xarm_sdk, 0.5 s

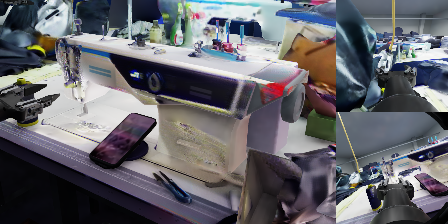R 222 -428 118, 100 -1 1, -1 -96 -29, 46. L 655 205 226, 95 -14 -28, -15 -99 0, 90. Camera -294 -1108 419, 76 51 -40, 56 -83 0
right.set_servo_cartesian([222.4, -427.9, 118.0, -88.9, -73.0, -91.5])
right.set_gripper_position(433)
left.set_servo_cartesian([654.9, 205.1, 226.1, -179.3, -74.0, -9.2])
left.set_gripper_position(850)

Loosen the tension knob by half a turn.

right.set_servo_cartesian([222.3, -425.9, 117.2, -89.8, -11.5, -90.1])
right.set_gripper_position(421)
